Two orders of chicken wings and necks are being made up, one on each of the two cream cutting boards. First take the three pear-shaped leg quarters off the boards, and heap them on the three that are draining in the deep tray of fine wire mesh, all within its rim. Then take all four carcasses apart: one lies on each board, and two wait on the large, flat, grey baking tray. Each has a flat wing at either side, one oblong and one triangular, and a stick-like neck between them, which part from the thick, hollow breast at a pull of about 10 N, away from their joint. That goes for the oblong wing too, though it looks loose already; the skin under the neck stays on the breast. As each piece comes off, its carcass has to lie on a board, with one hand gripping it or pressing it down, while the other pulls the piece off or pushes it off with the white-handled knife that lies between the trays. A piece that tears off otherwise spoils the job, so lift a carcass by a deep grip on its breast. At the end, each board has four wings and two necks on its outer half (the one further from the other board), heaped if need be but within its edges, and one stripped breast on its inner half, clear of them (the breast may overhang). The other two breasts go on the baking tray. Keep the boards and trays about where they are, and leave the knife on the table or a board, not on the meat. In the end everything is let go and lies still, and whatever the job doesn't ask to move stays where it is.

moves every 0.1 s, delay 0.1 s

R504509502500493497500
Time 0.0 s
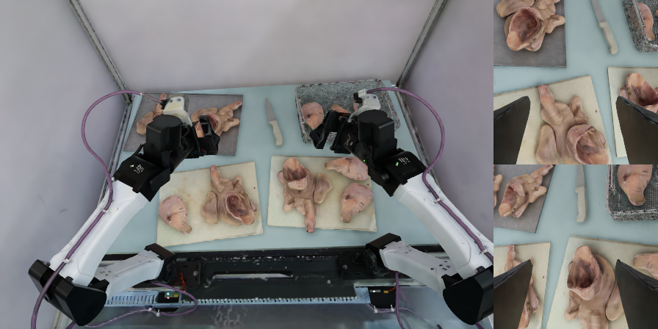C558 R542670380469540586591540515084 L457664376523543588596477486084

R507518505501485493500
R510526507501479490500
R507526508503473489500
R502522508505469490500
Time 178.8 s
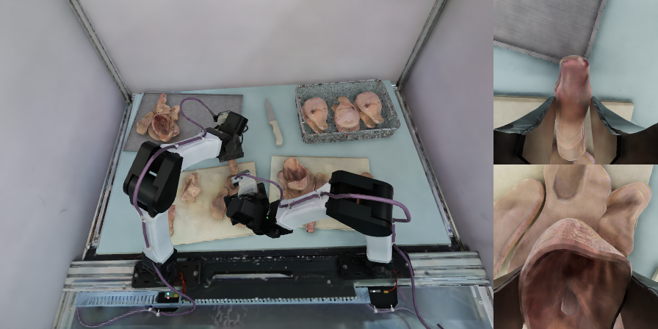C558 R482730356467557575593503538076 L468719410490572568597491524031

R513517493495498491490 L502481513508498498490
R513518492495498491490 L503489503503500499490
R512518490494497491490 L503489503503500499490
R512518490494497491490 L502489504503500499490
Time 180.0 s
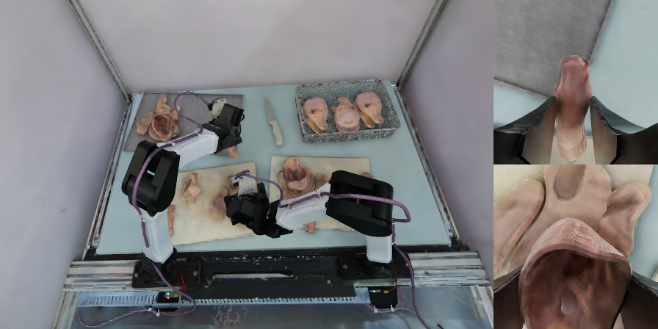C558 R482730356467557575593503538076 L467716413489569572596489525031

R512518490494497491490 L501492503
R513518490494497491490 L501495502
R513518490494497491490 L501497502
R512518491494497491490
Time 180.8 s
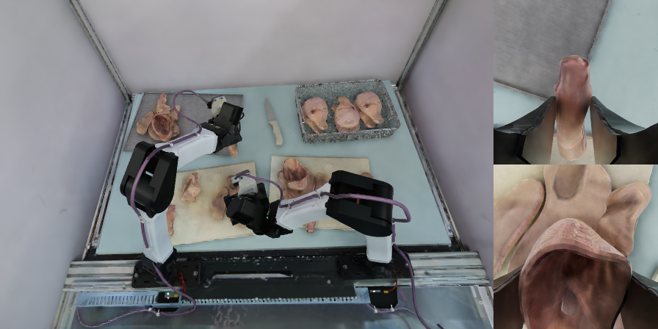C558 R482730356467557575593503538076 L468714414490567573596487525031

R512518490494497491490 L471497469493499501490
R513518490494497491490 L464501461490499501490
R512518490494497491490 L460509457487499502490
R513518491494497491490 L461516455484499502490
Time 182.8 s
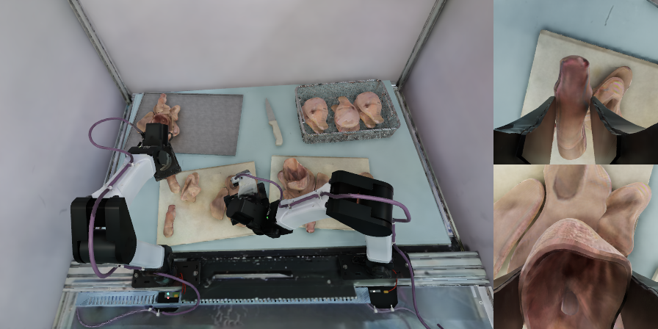C558 R482730356467557575593503538076 L419716378480586548592499539031

R513518490494497491490 L495535489490503497490
R512518490494497491490 L498533488491502497490
R513518490494497491490 L500532487492502497490
R513518490494497491490 L502533487492502497490
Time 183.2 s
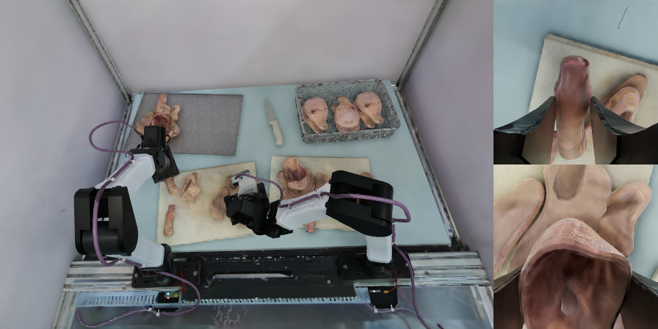C558 R482730356467557575593503538076 L416721379481587546593501538031

R513518491494497491490 L502533486491502497490
R513518490494497491490 L501532486491501497490
R513518490494497491490 L501531486492501497490
R512518490494497491490 L501531484491501496490
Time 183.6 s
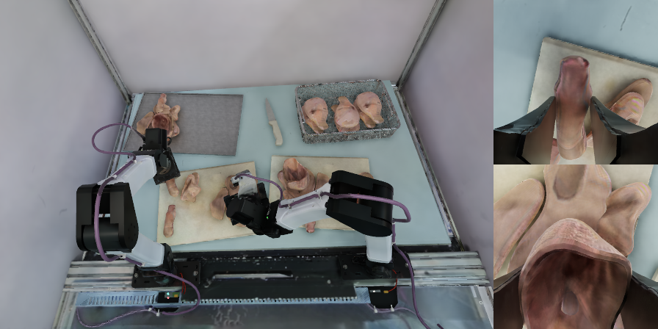C558 R482730356467557575593503538076 L416724379481587546593501537031

R512518490494497491490 L502528484491501496490
R513518490494497491490 L503525485491501496490
R513518490494497491490 L503523484491501497490
R513518491494497491490 L503523483491501497490
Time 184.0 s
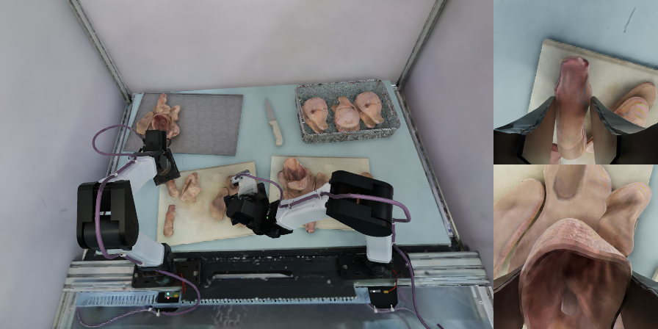C558 R482730356467557575593503538076 L416726379481587546593500538031

R513518491494497491490 L503523483491501497490
R513518490494497491490 L503523483491501497490
R512518490494497491490 L503520484491501497514
R512518490494497491490 L502513489494501498513
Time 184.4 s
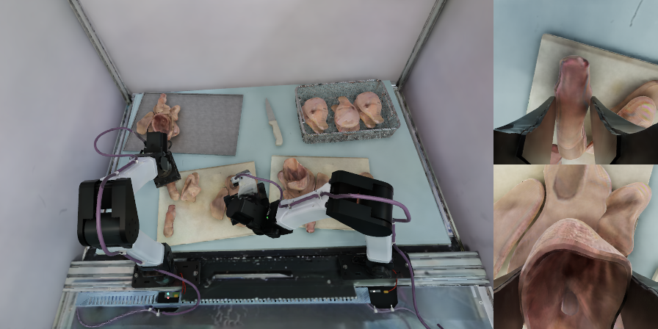C558 R482730356467557575593503538076 L416729377482588543593501537032

R512518490494497491490 L501504494497501499512
R512518490494497491490 L501501496
R512518490494497491490 L500501496
R513518491494497491490 L500501496
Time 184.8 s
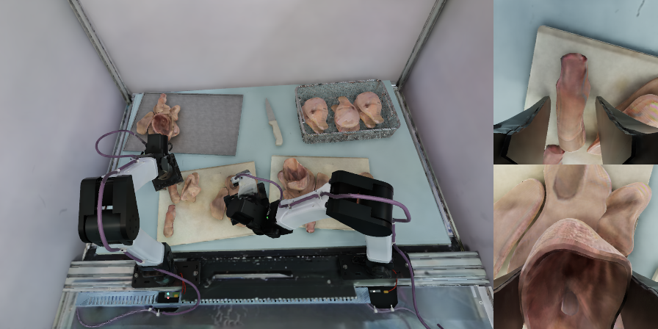C558 R482730356467557575593503538076 L416731376483590541593501536043

R513518490494497491490 L500501496
R513518490494497491490 L500501497
R512518490494497491490 L500501498
R513518490494497491490
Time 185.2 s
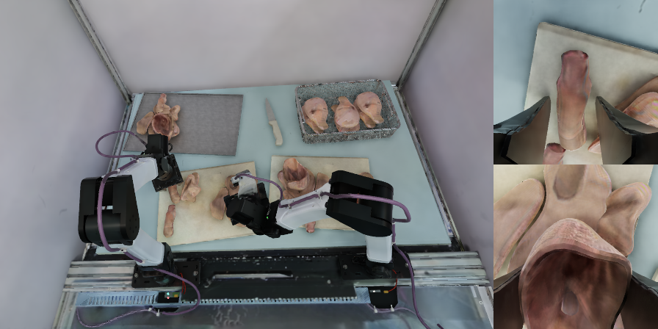C558 R482730356467557575593503538076 L416731375483590540593501536043

R513518490494497491490
R513518490494497491490
R513518490494497491490
R513518490494497491490
R513518490494497491490
R518518495496499489490 L500485500
R523518500497501488490 L500470500
R524518500498502487490 L500466501
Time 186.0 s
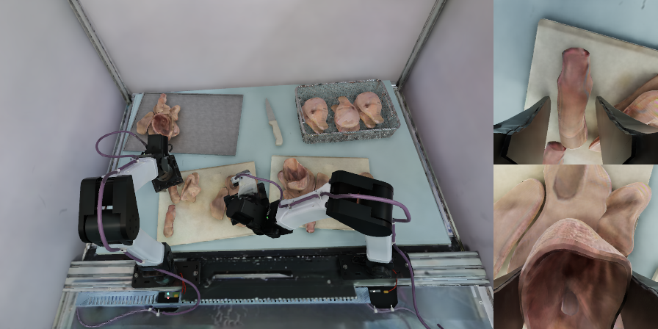C558 R482730356467557575593503538076 L416731374483591538593502536043

R523518499498501487490 L500467507504500500500
R523518499498501487490 L500476507504500500500
R523518499498501487490 L512479499498506499500
R523518499497501487490 L523473495494513498500
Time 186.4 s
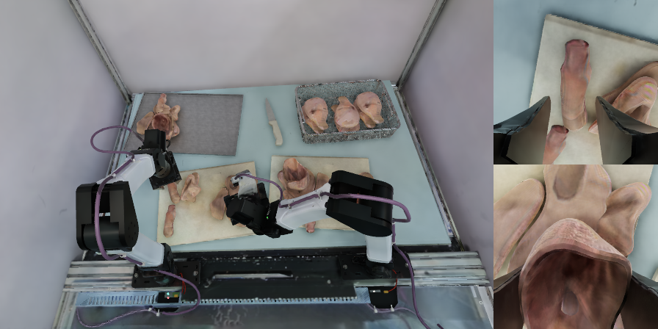C558 R482730356467557575593503538076 L416726373484591537593502536043

R523518499498501487490 L522472498496512498500
R523518498498501487490 L530474495494516497500
R523518498497501487490 L533480487491517497500
R523518499497501487490 L541484483489520497500
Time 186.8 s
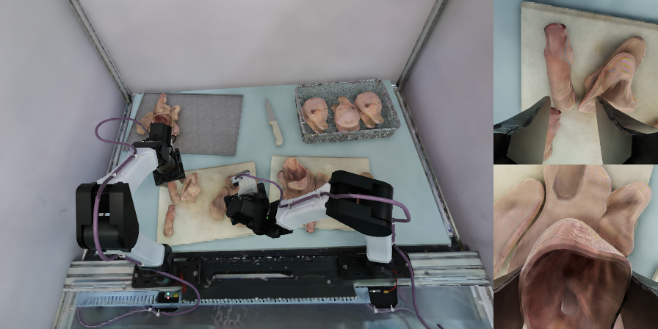C558 R482730356467557575593503538076 L423720372489594532597503525043

R523518498497501487490 L547488483488523496500
R523518498497501487490 L533494487490516497500
R523518499498501487490 L532499485489515497500
R523518498498501487490 L533501485489516497500
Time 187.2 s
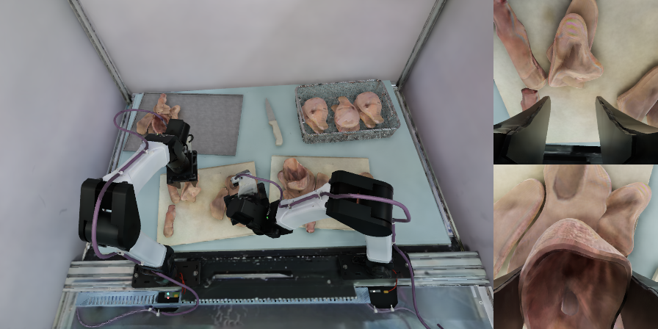C558 R482730356467557575593503538076 L435718368498597524600501505043

R523518498497501487490 L530499489492514498500
R523517499497501487490 L536499489491516497533
R523518498497501487490 L538499488490516496533
R523518498497501487490 L531498491492513497524
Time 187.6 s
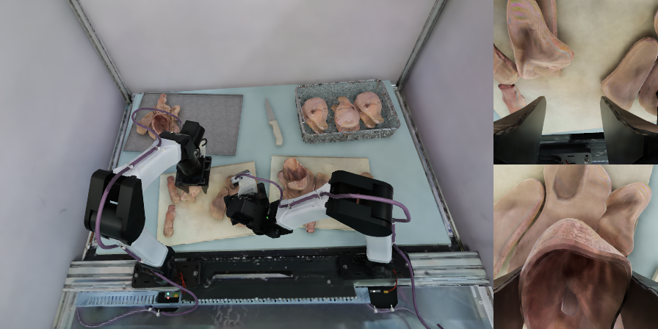C558 R482730356467557575593503538076 L444720364502599514600500490064

R523518498497501487490 L535501489491515496500
R523518498497501487490 L533503487490516496500
R523518498497501487490 L528502490492513497500
R523518498497501487490 L523508493494510497500
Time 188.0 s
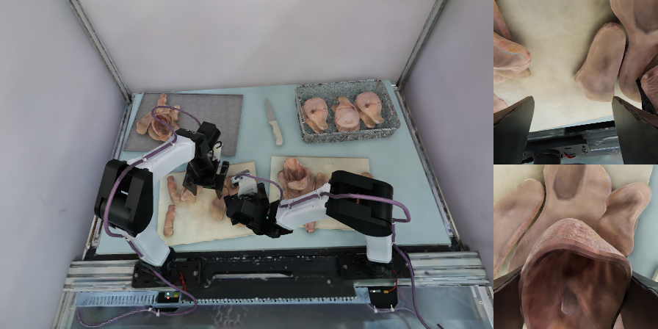C558 R482730356467557575593503538076 L453722360505600504597496476076

R523518498497501487490 L516510494496506497500
R523518498497501487490 L513512497497504498500
R523518498497501487490 L511510499499503498500
R523518498497501487490 L509512499
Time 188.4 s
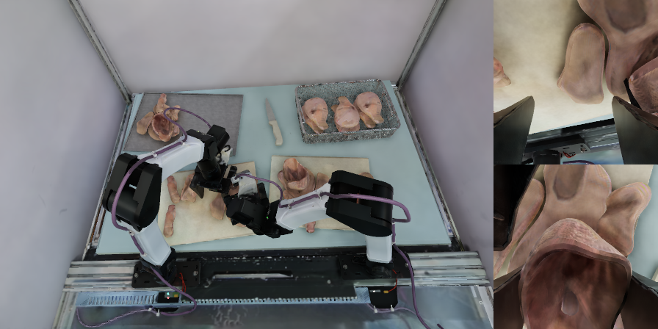C558 R482730356467557575593503538076 L457725359506600499595494470076

R523518498497501487490 L507512499
R523518498497501487490 L505512500
R523518498497501487490 L506512501
R523518498497501487490 L506511501
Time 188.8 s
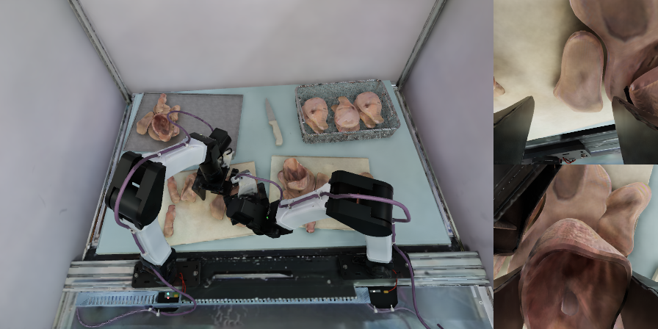C558 R482730356467557575593503538076 L458729358506600499595494469076

R523518499497501487490 L506511501
R523518498497501487490 L505511500
R523518498497501487490 L505508500
R523518498497501487490 L505505500
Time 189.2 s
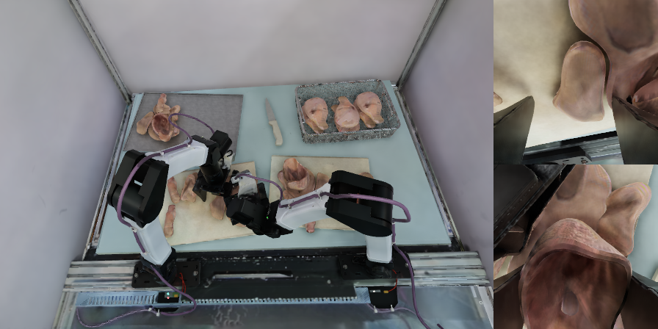C558 R482730356467557575593503538076 L458731358507600499595494469076

R523518498497501487490 L505502500
R523518498497501487490 L505502500
R523518498497501487490 L505502499
R523518498497501487490 L504501499
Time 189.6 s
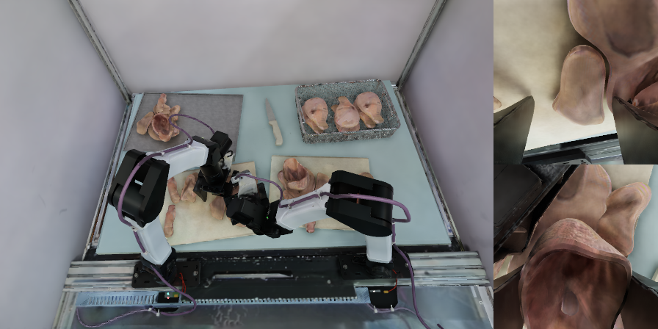C558 R482730356467557575593503538076 L458732359507600500595493469076

R523518498497501487490 L503501499
R523518498497501487490
R523518498497501487490
R523518498497501487490
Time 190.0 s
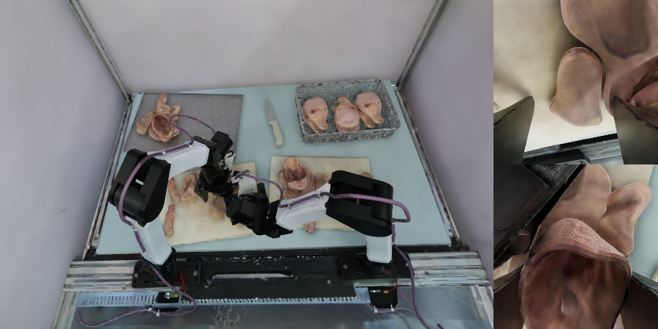C558 R482730356467557575593503538076 L459732358508600499595492469076

R523518498497501487490
R523518498497501487490
R523518498497501487490 L500500500500500500460
R523518498497501487490 L500500500500500500460
R523518498497501487490 L500500500500500500464
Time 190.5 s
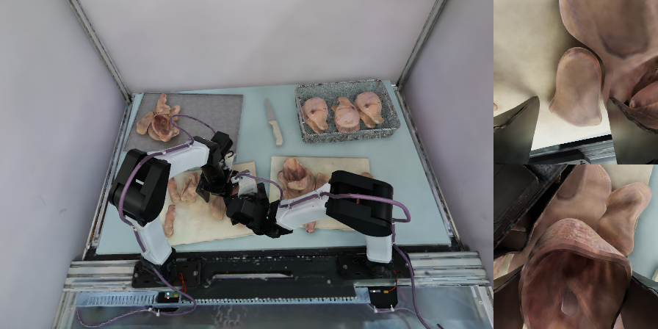C558 R482730356467557575593503538076 L460732358509600498594491469049

R523518498497501487490 L497500502501500502482
R523518498497501487490 L497500502501500501482
R523518498497501487490 L497500501501500501482
R526518500498502486490 L488498486494500505490
R528518502498503485490 L479497470488501509490
R535518505500505483490 L467493453481501514490
R540518509501506481490 L456489436474502519490
R544517512502508480490 L438481410462503526490
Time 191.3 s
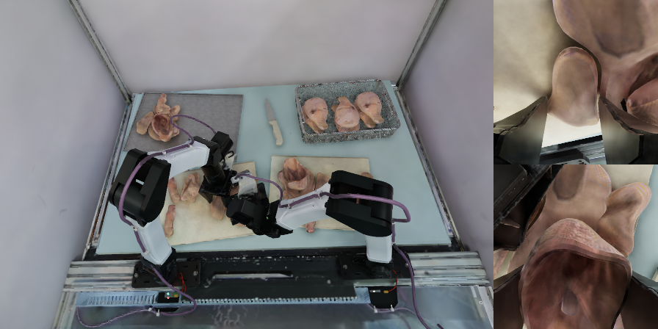C558 R482730356467557575593503538076 L460732358509600498594491469049

R549517515503509478490 L421472384451504534490
R530517503499503485490 L432472401458504529490
R511516491495497491490 L464472450478501516490
R512517491495498491490 L488478486493500505490
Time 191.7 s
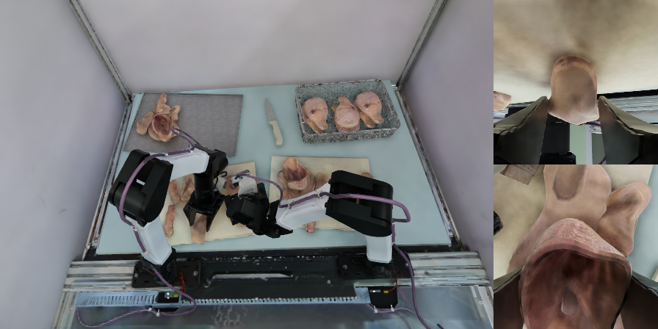C558 R482730356467557575593503538076 L444729333485592464594502466049

R513517492495498491490 L497485499
R514517492495498490490 L497486498
R514517492495498490490 L497486497
R514517492495498490490 L497486496
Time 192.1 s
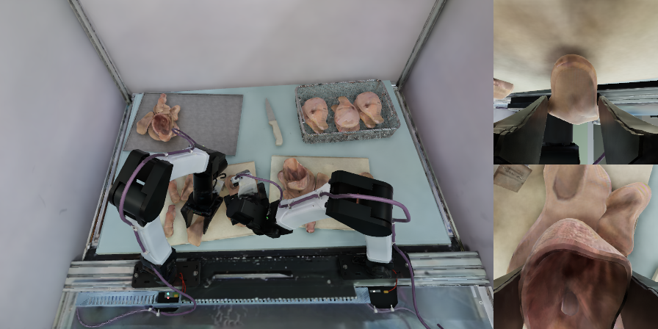C558 R482730356467557575593503538076 L444729334485592465594502466049

R514517492495498490490 L497486496
R514517492495498490490 L497487496
R514517492495498490490 L497490496
R514517492495498490490 L497494496
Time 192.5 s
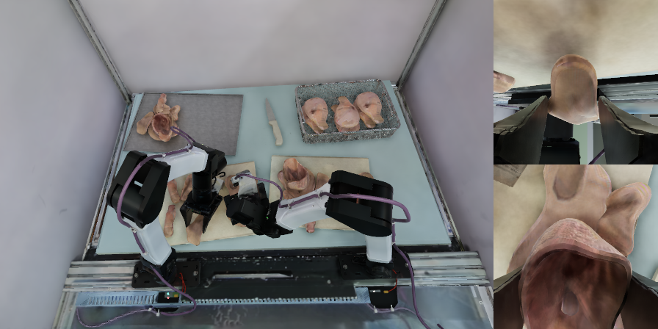C558 R482730356467557575593503538076 L443726334485592465594502466049

R514517492495498490490 L498498497
R514517492495498490490
R514517492495498490490
R514518492495498490490 L501502501
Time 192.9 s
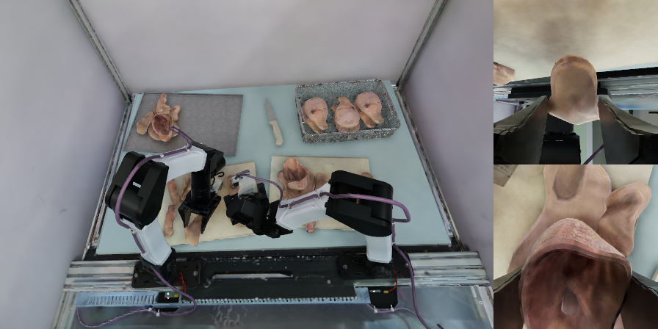C558 R482730356467557575593503538076 L443725333484592463594503466049

R514517492495498490490 L501502501
R514517492495498490490 L501502501
R514517492495498490490 L501502501
R514517492495498490490 L501502501
R514517492495498490490 L501502501
R514517492495498490490 L501502501
R514518492495498490490 L500502501
R514517492495498490490
R514517492495498490490
R514517492495498490490
R514517492495498490490
R514518492495498490490
R514517492495498490490
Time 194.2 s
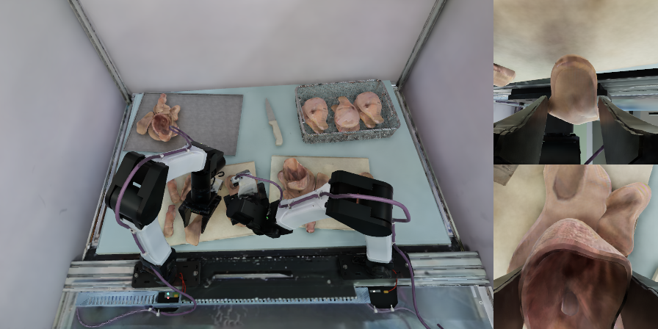C558 R482730356467557575593503538076 L443725333485592464594502466049

R514517492495498490490
R514517492495498490490 L497500507505501497490
R514518492495498490490 L495500515510502493490
R514517492495498490490 L492499522515503489490
R514517492495498490490 L491498525519504486490
R514517492495498490490 L492498525521506486490
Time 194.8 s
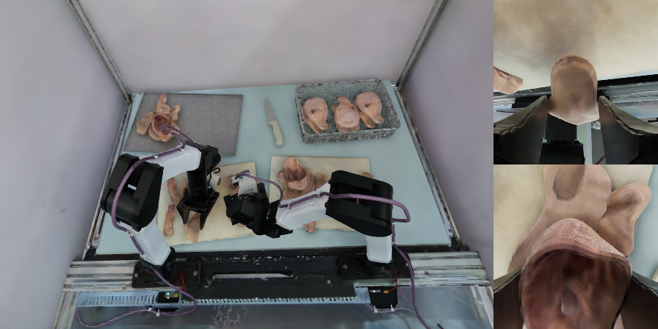C558 R482730356467557575593503538076 L441725337490595471595500467049

R514517492495498490490 L493500526521507486490
R514517492495498490490 L495505525520507487490
R514517492495498490490 L497508523518506487490
R514517492495498490490 L501508518514506489490
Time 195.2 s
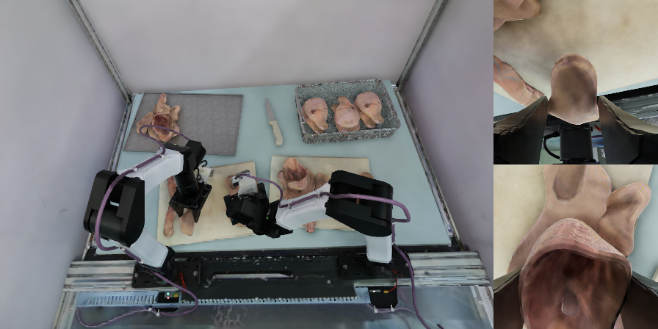C558 R482730356467557575593503538076 L437726344501600490593496464049

R514517493495498490490 L505509515510505491490
R514517493495498490490 L507508513507504493490
R514517492495498490490 L507509511506503495490
R514517492495498490490 L506510509504502496490
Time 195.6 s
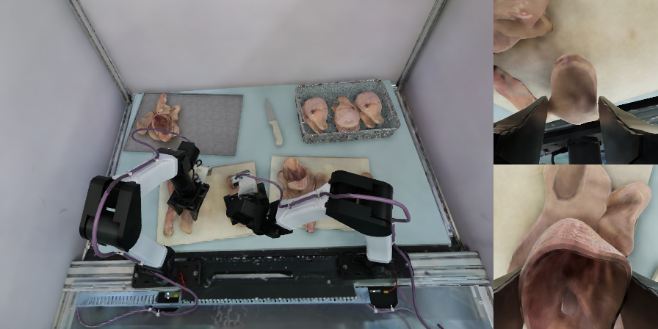C558 R482730356467557575593503538076 L437728346504600495592494461049

R514517492495498490490 L505512507503502496490
R514517492495498490490 L504513506502502496490
R514517492495498490490 L504511505502501496490
R514517492495498490490 L505508504502501497490
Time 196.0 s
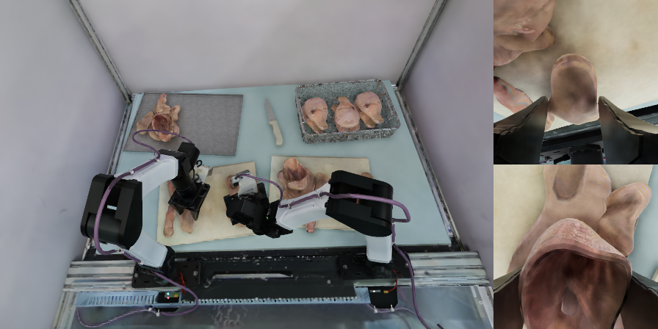C558 R482730356467557575593503538076 L437730347505600496592494461049

R514518492495498490490 L506505504503501497490
R514517492495498490490 L506504504502501497490
R514517492495498490490 L505504503502501497490
R514517492495498490490 L505503503502501497490
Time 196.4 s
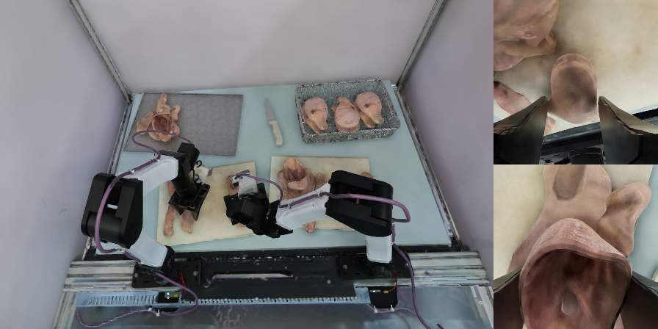C558 R482730356467557575593503538076 L437731347505600497592494461049

R514517492495498490490 L505503502501501497490
R514517492495498490490 L504502501501501498528
R514517492495498490490 L503501501501501498528
R514518492495498490490 L501500500500501499524
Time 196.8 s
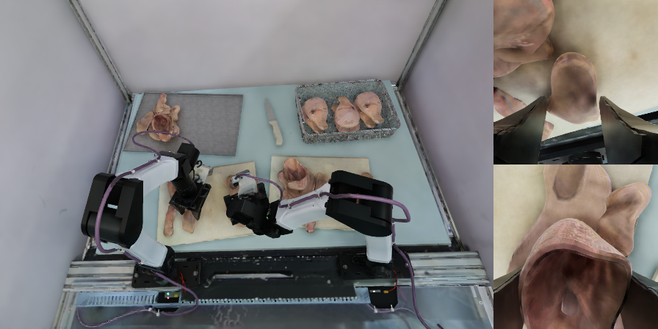C558 R482730356467557575593503538076 L438732348508600498591492460073

R514517492495498490490
R514517492495498490490
R514517492495498490490
R514517492495498490490
